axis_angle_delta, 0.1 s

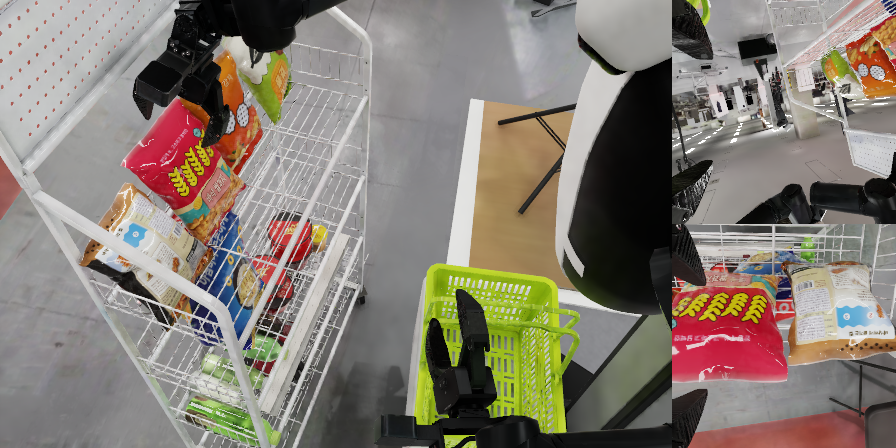R 667 -174 215, 35 7 -93, 92 -20 33, 96. L 201 41 157, 21 -97 8, -25 3 97, 96. Camera 302 509 923, 8 -60 -79, -99 -13 0

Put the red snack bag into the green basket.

right position: 1.8 -1.2 -1.6; rotation: 0.07 0.83 -0.56 3.6
